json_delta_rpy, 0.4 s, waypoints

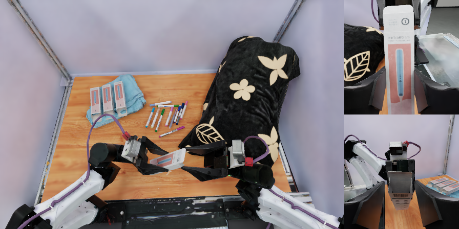R 130 -35 341, 15 88 46, 99 -15 -4, 53. L 138 31 272, -17 -98 14, -98 17 2, 48. Camera -34 21 902, 49 -2 -87, -2 -100 1

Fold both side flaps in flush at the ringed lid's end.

{"right": {"position": {"x": 0.0, "y": 0.0, "z": 2.0}, "rotation": {"roll": -0.2, "pitch": 0.1, "yaw": 0.0}, "grip": 0.50}, "left": {"position": {"x": 0.1, "y": -0.2, "z": 0.6}, "rotation": {"roll": -0.2, "pitch": 0.0, "yaw": 0.2}, "grip": 0.42}}
